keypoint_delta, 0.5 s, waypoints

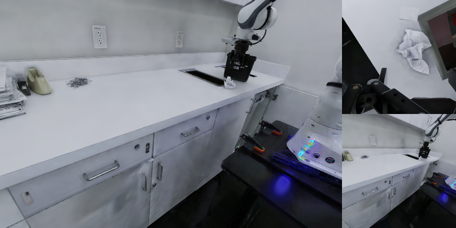R 402 220 975, 2 100 -1, -21 1 98, 88. Camera 327, 5 49 87, 99 -10 0

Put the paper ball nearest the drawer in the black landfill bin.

R494590496474500495519498508
